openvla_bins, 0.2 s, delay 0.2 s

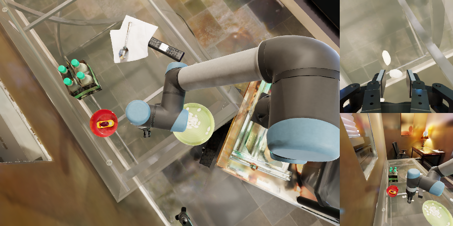R -100 46 959, 0 17 99, 17 97 -17, 29. Camera 975, 0 -17 -99

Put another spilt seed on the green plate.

128 128 128 128 128 128 52
